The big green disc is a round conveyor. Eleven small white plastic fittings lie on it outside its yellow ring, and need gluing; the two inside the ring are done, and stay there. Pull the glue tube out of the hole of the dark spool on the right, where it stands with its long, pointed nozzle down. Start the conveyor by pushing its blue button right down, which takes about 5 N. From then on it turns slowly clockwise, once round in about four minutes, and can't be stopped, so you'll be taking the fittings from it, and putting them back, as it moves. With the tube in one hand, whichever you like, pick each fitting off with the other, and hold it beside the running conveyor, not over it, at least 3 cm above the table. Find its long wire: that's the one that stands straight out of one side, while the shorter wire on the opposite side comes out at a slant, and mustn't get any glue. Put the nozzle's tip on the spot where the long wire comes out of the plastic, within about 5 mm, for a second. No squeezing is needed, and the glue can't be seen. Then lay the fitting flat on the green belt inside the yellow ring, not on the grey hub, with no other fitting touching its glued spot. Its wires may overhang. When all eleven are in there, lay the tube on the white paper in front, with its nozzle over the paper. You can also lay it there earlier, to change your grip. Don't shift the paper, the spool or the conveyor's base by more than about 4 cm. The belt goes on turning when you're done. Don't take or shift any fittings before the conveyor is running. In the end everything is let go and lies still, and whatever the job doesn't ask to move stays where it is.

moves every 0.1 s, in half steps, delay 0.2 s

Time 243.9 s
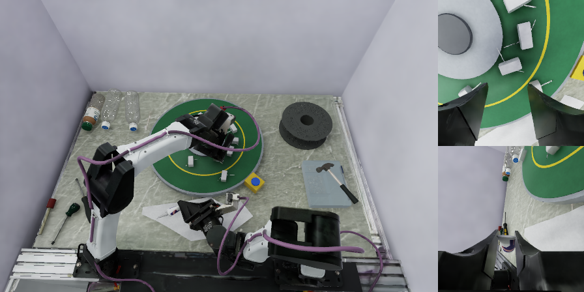C557 R473688322451509586535593510026 L497697369528588538587494451063

L505490525513466499500
L503492526514474501500
L500486525514482501500
L500484525516484500500
L500484525516488500500
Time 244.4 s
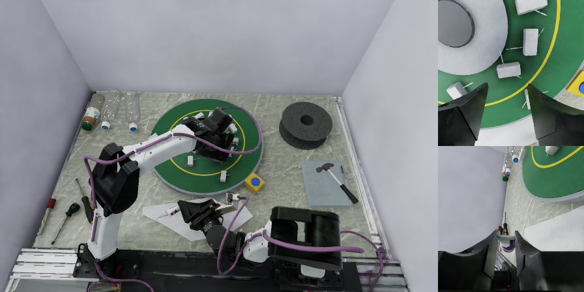C557 R473688322451509586535593510026 L498699369521588542594493466063

L501484522514488501500
L498486522513490502500
L496486518513490502500
L497486520513490502500
L496486518513490502500
